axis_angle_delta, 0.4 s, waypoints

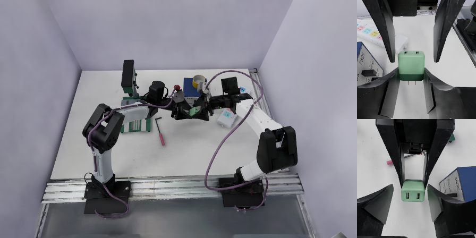R 306 -99 198, 12 92 -37, 99 -12 0, 62. L 313 -83 166, -17 -98 -14, -99 17 1, 41. Camera -184 -2 954, 51 -2 -86, -3 -100 1

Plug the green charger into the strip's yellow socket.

right position: 0.5 -0.4 -1.3; rotation: -0.65 0.17 -0.74 3.0; gripper: 6.2
left position: 0.0 0.0 0.0; rotation: -0.33 0.14 -0.93 0.1; gripper: 0.0
